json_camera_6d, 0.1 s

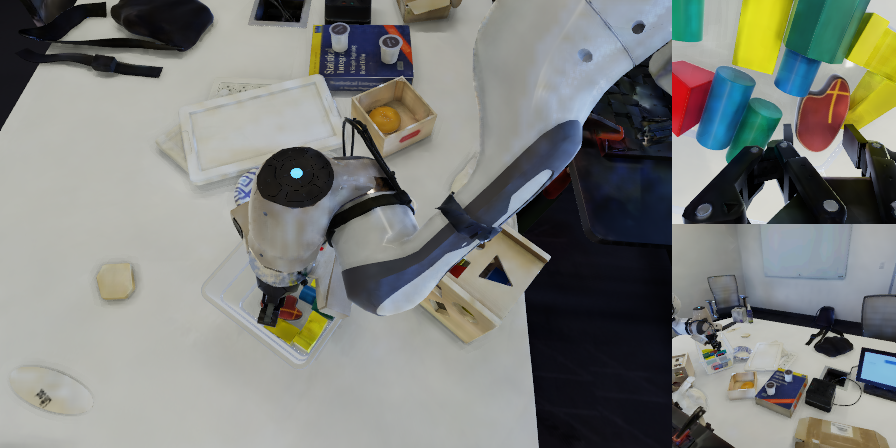R -104 130 631, -19 51 84, -16 83 -53, 49. Camera 647, -1 -45 -89
{"arm": {"position": [-0.104, 0.130, 0.631], "rotation": [0.968, 0.240, 0.073, -0.165, 0.829, -0.534], "gripper": 0.049}}

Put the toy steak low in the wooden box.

{"arm": {"position": [-0.109, 0.135, 0.638], "rotation": [0.970, 0.226, 0.089, -0.144, 0.829, -0.540], "gripper": 0.049}}
